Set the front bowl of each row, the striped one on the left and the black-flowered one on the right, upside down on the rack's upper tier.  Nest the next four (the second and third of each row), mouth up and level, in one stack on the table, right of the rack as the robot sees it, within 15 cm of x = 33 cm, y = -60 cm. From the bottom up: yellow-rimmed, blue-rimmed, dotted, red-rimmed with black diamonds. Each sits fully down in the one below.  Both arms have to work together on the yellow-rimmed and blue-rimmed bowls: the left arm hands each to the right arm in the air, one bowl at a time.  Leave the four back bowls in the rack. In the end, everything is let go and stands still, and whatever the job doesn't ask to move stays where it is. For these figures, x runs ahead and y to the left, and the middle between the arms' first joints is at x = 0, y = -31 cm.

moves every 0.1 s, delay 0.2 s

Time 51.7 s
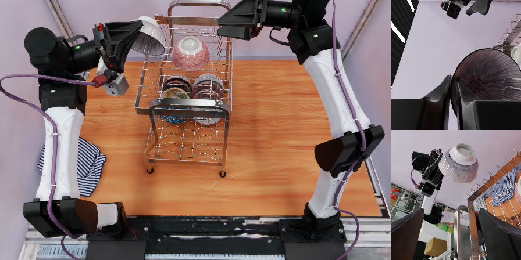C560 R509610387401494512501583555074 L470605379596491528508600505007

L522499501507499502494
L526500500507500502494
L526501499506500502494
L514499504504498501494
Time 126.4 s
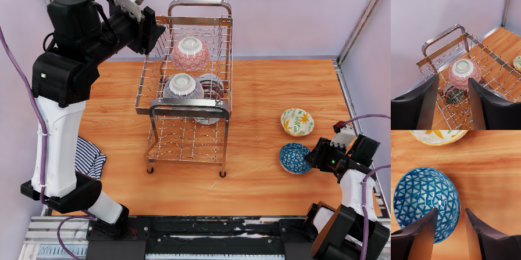C560 R592725356480566572595530499035 L476601381558512580577521440043

R507504510503503497500
R508502509503504497500
R508500508503504497500
R508498508503503497500
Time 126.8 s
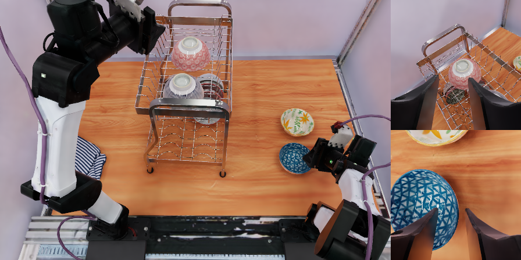C560 R592727358480566573595530500035 L476601381558512580577521440043

R507497507502503497500
R507497507502503497500
R506497506502503498500
R506497506501503498500
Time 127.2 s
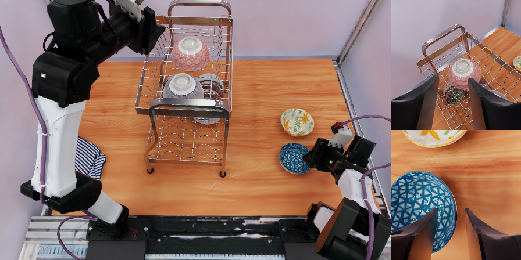C560 R592728358480565573596530499035 L476601381558512580577521440043

R504498504
R503499502
R502498502
R501497501
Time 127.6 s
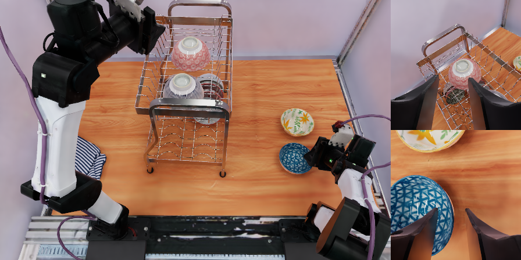C560 R593728359483565574596528497035 L476601381558512580577521440043

R501498501
R500497501
R500497501
R500498501
R500498501
R500498501
R500498501
R500498501
R500498501501499500464
R500498501501499500464
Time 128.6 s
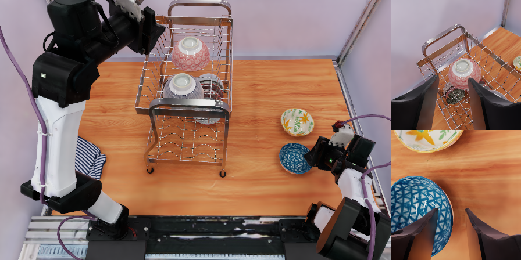C560 R594728359484565574596528496035 L476601381558512580577521440043

R500498501501499500478
hold
hold
hold
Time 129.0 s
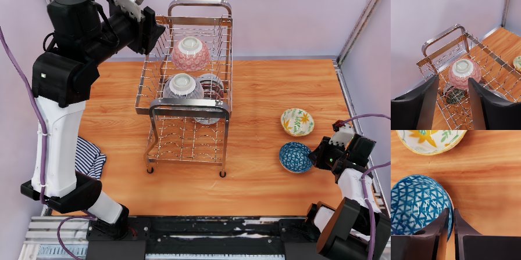C560 R594727360483564575596528497004 L476601381558512580577521440043

R500491499
R500481499
R500464499
R500450501
R499441501
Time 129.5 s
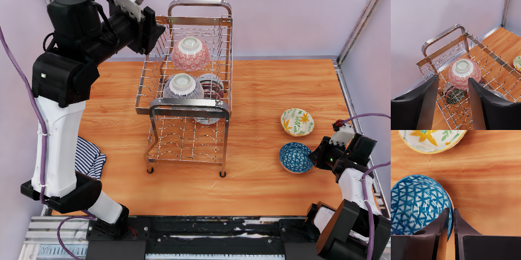C560 R594725359483565574596527497004 L476601381558512580577521440043

R497440499
R498448507496500503496
R499454516495500504496
R502474528495501504496
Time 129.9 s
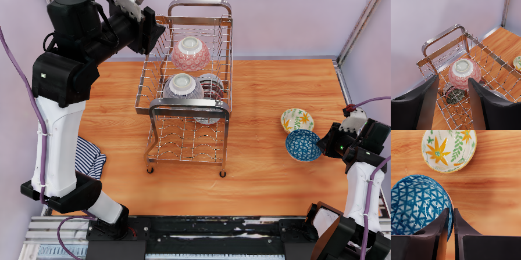C560 R595705362485562577597524499004 L476601381558512580577521440043

R504491536495501505496
R505502535495502504496
R507500539498503503496
R509491543503503501496
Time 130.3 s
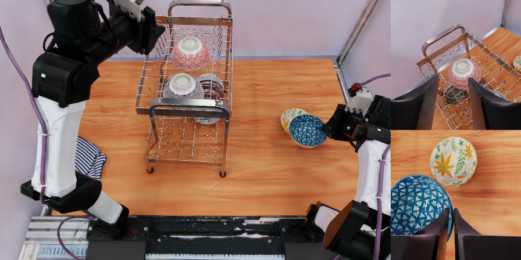C560 R596698370483567572597526499004 L476601381558512580577521440043

R510488543506502500496
R509490537506502500496
R507491531506502500496
R504490527505502500496
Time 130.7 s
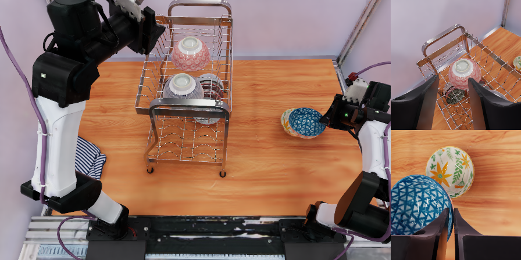C560 R598700380482570569596527497004 L476601381558512580577521440043

R503490525505502500496
R503489523505501500496
R503490521505501501496
R503491519505501501496
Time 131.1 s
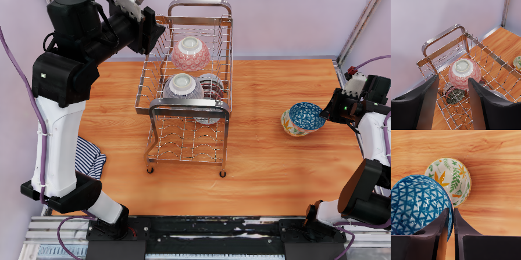C560 R600700385483570570596527497004 L476601381558512580577521440043

R503491519505501501496
R502491519505501501496
R501490517505501501496
R500489514505501501496
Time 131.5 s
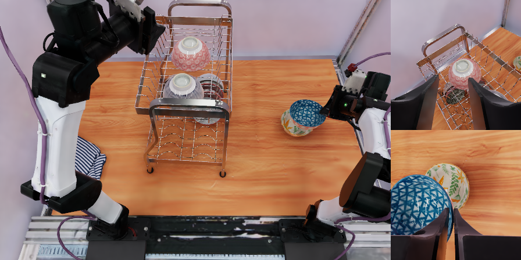C560 R601701388483570569596527497004 L476601381558512580577521440043

R500489512505501501496
R500489511505501501496
R500490510505501501496
R500490510505501501496
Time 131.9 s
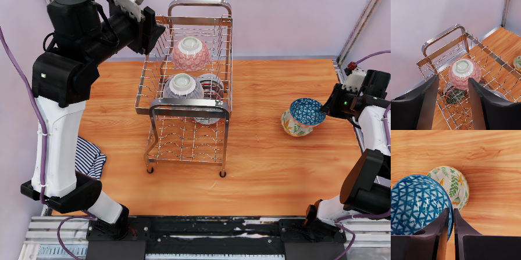C560 R601700389483570570596527497004 L476601381558512580577521440043

R499491509505501501496
R499493507504501500496
R499496504
R499498501
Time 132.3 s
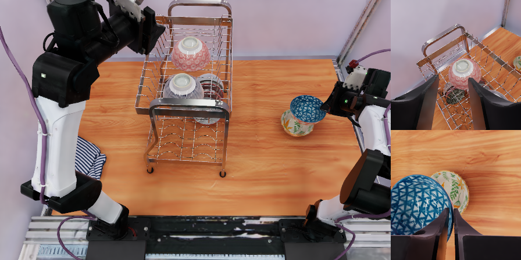C560 R601699391483568572596527497004 L476601381558512580577521440043

hold
hold
hold
R500510501500500502496
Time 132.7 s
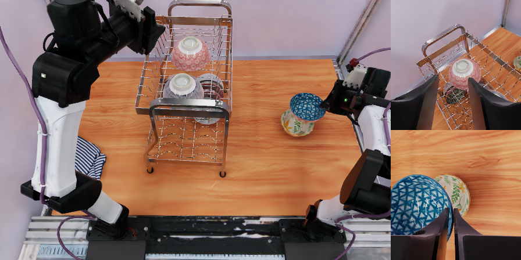C560 R601698392484566573596527497004 L476601381558512580577521440043

R500519504500500504496
R499530507500500506496
R498543507499499508496
R496548504498499509496
R497544502499499509496
R498528501500500506496
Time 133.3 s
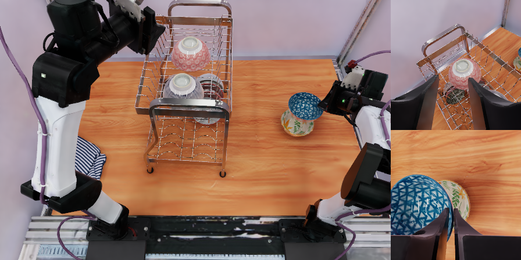C560 R601704396481564574595530497004 L476601381558512580577521440043

R500523500501500505496
R500521499501500505496
R499522497500499505496
R498526494498500505496
